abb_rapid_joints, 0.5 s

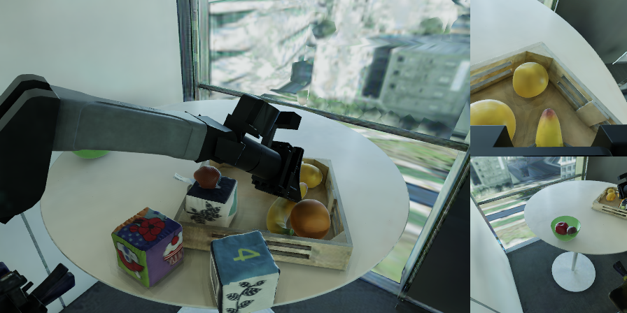R joints -18 147 125 -12 8 -15, 620 -242 30, 73 -39 -56, -27 -92 29, 29. Camera 156 -405 402, 72 47 -50, 56 -83 3
MoveAbsJ [-18.3,147.2,124.7,-12.2,8.1,-14.7], vmax, fine, tool0;
g_MoveTo 29.3;

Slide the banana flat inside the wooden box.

MoveAbsJ [-17.7,150.7,131.7,-15.7,8.8,-13.9], vmax, fine, tool0;
g_MoveTo 17.6;
